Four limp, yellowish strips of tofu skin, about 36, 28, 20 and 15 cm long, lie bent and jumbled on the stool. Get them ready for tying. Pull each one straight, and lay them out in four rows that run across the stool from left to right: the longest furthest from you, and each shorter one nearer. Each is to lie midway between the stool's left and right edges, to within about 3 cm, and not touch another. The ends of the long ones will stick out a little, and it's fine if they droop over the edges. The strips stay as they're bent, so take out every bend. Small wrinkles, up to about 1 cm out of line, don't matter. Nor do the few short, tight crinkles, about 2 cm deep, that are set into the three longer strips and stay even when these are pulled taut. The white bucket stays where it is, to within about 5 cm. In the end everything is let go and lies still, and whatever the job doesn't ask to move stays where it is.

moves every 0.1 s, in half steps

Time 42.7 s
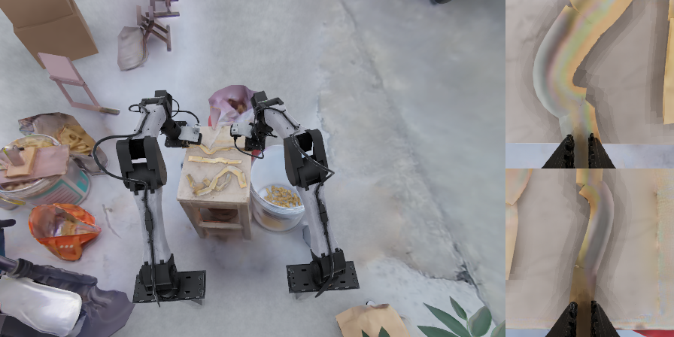C559 R494717400461592503505499600011 L436718405525596513488516402011

R516504501 L479504497
R517502502 L479502494
R517502502 L479502494
R517500502 L479502494
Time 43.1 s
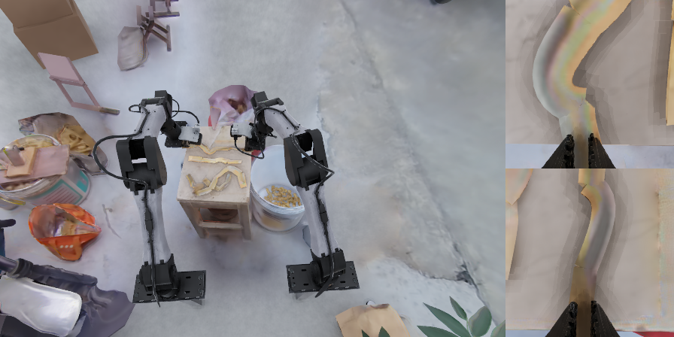C559 R494717400460592502505499600011 L436718405525596513488516402011

R516500501 L480500495
R516502501 L481502494
R514504499 L481502494
R513502501 L483500495
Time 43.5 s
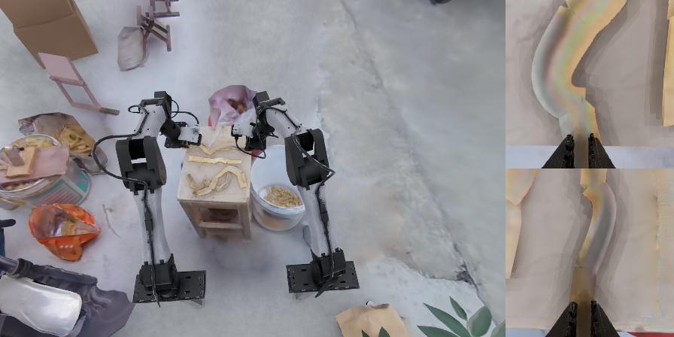C559 R494717400457591502503500600011 L436719404526596512488516402010

R513504501 L484498499
R513504501 L484496499
R513504501 L486496501
R513504501 L487496499500502506491
R513506501 L486496501500506506491
R513510501 L486496501500510506491
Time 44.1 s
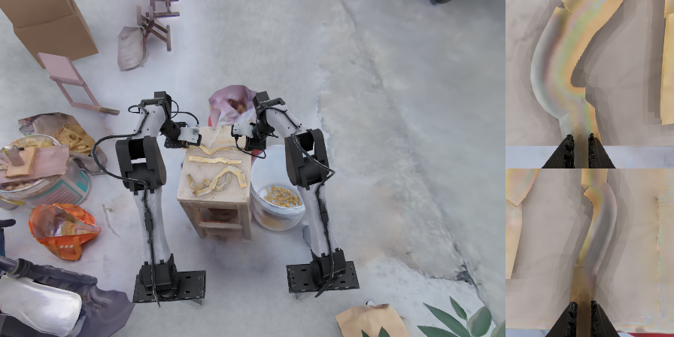C559 R494717400457590502503500600011 L436719404526596512486516402010

R513512501 L486496501500512506491
R513514501498504496505 L486494503502512504505
R513512501 L486492503502510504500
R511510502498504496514 L487490505502506504514
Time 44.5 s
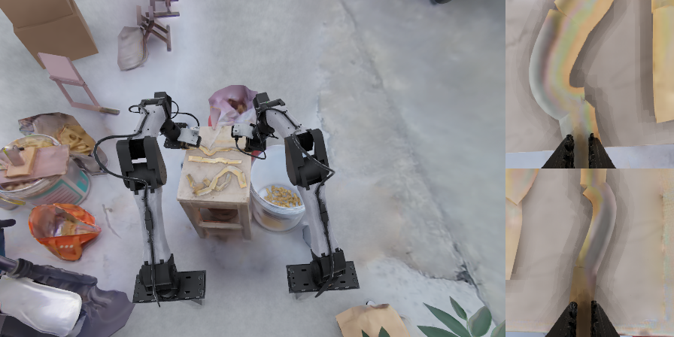C559 R494718400457590501503500600011 L436720404526596510481516403011

R510506504498504496513 L487488505502502504513
R506504503498504496522 L493488505500500503522
R484500494500498500513 L523486502500504497514
R470488488499496501507 L543482501500508494508
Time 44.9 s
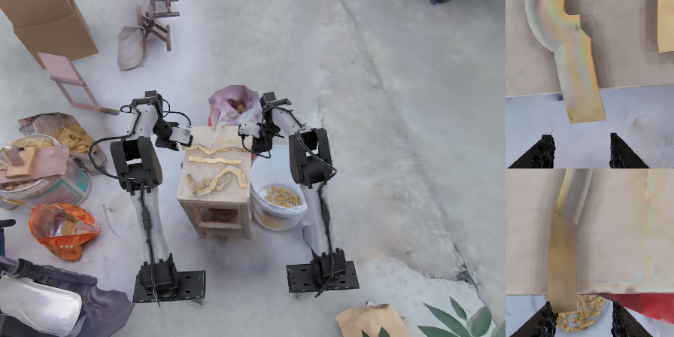C559 R501720402461592503508500600036 L427719405520597512484516403036

R464480486499494504500 L548480498498508493500
R464462486499496504500 L549462497498506490500
R464444489500498506500 L548446498498504490500
R463428490503504506500 L549440494498494490500
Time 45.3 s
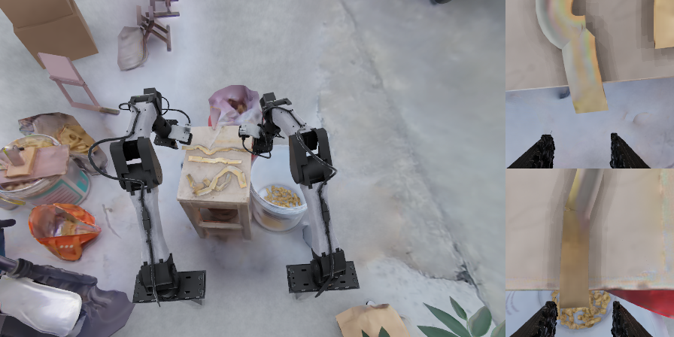C559 R502720400462593501508503600036 L426715405520597513484516403036

R461414492506510508500 L550442487495482490500
R460410487507518510500 L553452478492468488500
R457402485512524511500 L554448477495458487500
R454402482513528512500 L556442475498452487500
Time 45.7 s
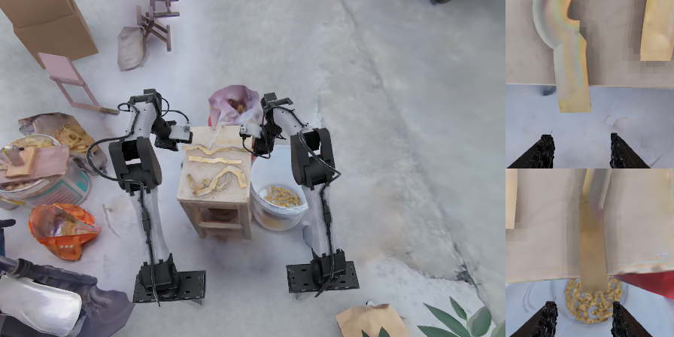C559 R503718398464593499516507598036 L427716402519598509497510401036

R447406489520530513500 L555430485505448488500
R442416492522530515500 L555428494511446491500
R440422491522530515500 L555434494512446490500
R439424493525530515500 L555442491512444490500
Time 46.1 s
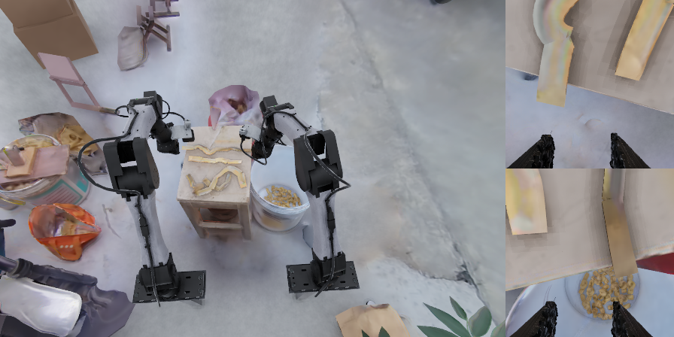C559 R503714391465593505533507594036 L428712395517598511526506404036

R439424493525532515500 L553448492512444490500
R440426491526532516500 L552450491514444491500
R440428491526532516500 L553450489515444489500
R442430490526532516500 L553450487515444489500
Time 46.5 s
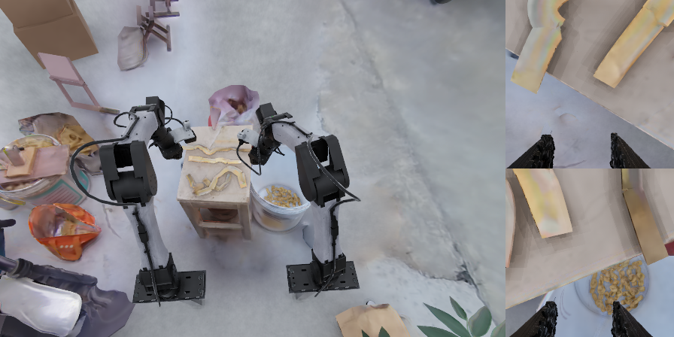C559 R501713385467594512547505588036 L430712389514598513552504415036

R440430491526534516500 L552450488518444489500
R442430490528534517500 L552452488518444489500
R442430490528534517500 L550454487518444489500
R443430488528534517500 L550454487518446489500
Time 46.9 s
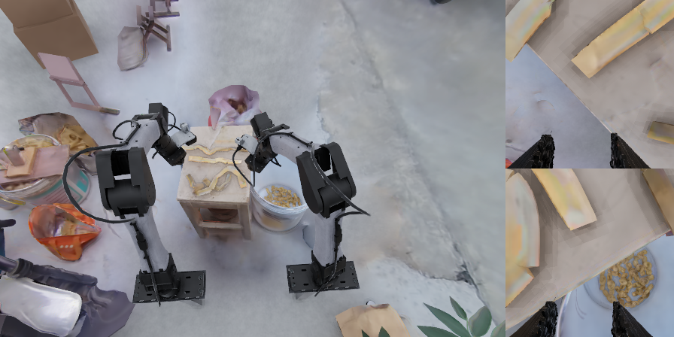C559 R500713379471594518559503581036 L432711384510598516572504430036

R442430490529534519500 L550456487518446489500
R443432488529534519500 L549456485519444491500
R444432487529534519500 L546458485521444489500
R444432489529534519500 L546458485521444489500
